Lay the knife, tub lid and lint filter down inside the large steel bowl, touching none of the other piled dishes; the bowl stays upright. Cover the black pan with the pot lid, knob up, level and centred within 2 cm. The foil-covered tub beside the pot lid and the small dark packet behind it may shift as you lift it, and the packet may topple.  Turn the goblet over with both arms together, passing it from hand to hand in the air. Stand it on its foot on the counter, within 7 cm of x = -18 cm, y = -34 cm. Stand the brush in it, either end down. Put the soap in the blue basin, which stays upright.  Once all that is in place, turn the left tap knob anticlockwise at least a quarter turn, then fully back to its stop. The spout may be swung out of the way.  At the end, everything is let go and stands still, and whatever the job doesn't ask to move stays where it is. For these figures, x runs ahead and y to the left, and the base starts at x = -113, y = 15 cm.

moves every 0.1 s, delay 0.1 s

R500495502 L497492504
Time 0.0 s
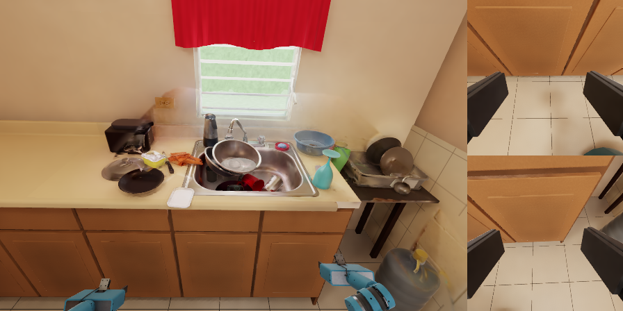C530 R600699386499568574600501501072e609658255 L397714366500569572600499502072e393661235 E500530

R498488504501499501500 L495489505498498500500
R497478507503499503500e522495506 L491475513498496500500
R497471509504499503500e529493509 L488463519498495500500
R499465511504498503500 L485457523498495500500
R497459513504498505500 L484454526498495500500
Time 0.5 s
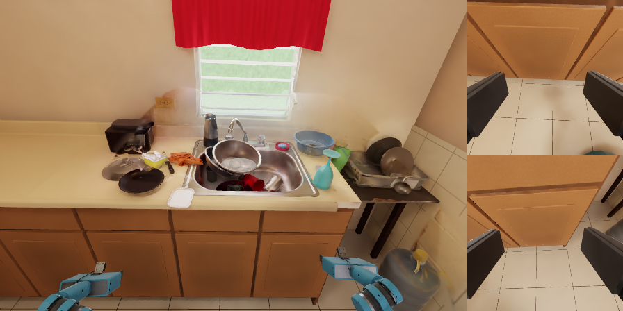C530 R599690388495564576600506502072e618656258 L392699374495571571600499508072e391660246 E500530

R496456514505498505500e524490516 L482453524498494500500
R496457513505499504500e527488516 L479453521497493500500
R498457511504499503500 L472455513496492499500
R496456511502498503500 L466456507496492498500
R496455510500498502500 L460461499495491497500
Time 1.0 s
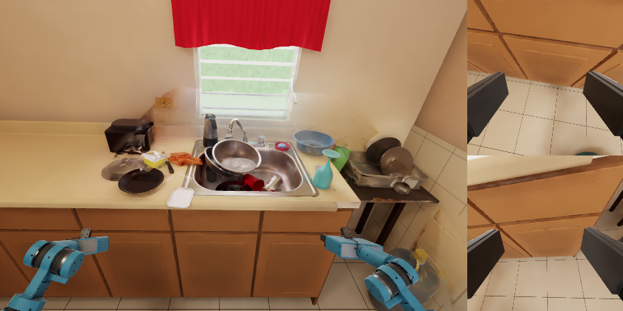C530 R597668394487558580599515505072e627651266 L378673384487575565598499521072e386654269 E500530

R497454508500499501500e515483530 L457464492494490497500
R497454507498499501494e515479533 L455470484493491497495
R498454506497499499494 L453474481493491496495
R497453505496499499493 L452478477493491496500e483484516
R497453504494499499495 L451481474493491496500e483485513
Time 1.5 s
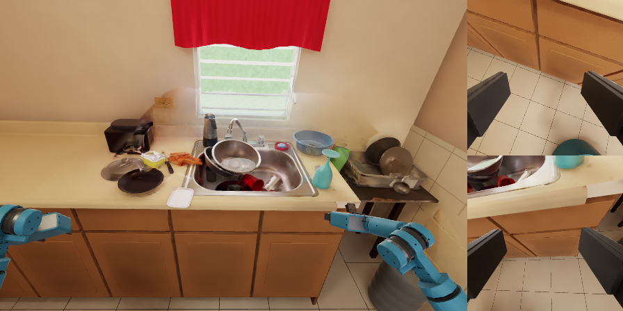C530 R595645397485562577598518505066e631641283 L354654376481583553592496539068e375643283 E500530

R498452503494500497494 L453483473493491496500
R497452502493500497495 L453483472493491496500
R496452502492499497493 L453484472493491496495
R496452501491499496494 L452483472493491496495
R497451500491499496492 L452483472493491496500
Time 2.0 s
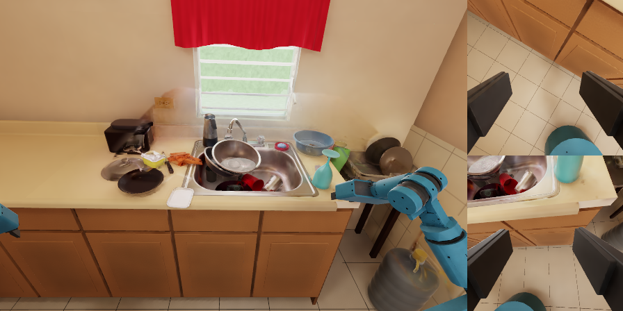C530 R595621397488575565599514503056e628623307 L328644361480590538583495555064e362632288 E500530

R497451499491499496493 L452483472493491496500
R497452499490500496492 L453483471493492495500
R497453499490500495494 L453484471492492495500
R498472499496499497493e437486517 L453483472492491496494
R485493498498498502494 L474489483496495498494
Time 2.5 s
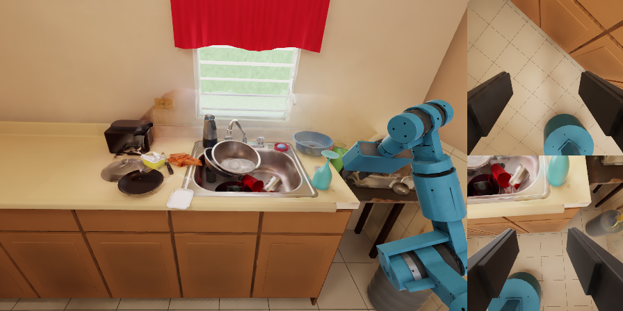C530 R595600396495586551600506501043e613602325 L301635345483596523572497569061e346619289 E500530

R499497500 L495500495
R499498500 L502504498
R499498500 L501504499
R499497500 L501504499
R499498500 L502503498
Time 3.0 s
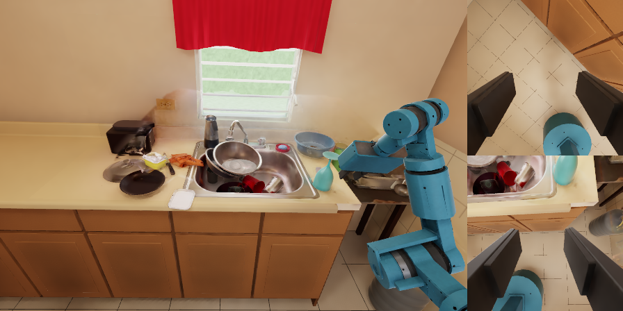C530 R594599395494586551600507501040e608600325 L297632344483596521571497571057e342614289 E500530

Re504499500 L501502499
Re505499500
Re505499500
Re505499500
Re505499500
R500496500e500497500 Le501498500
R500493500e500494500 Le501497499
R500492500e500493500 Le501496498
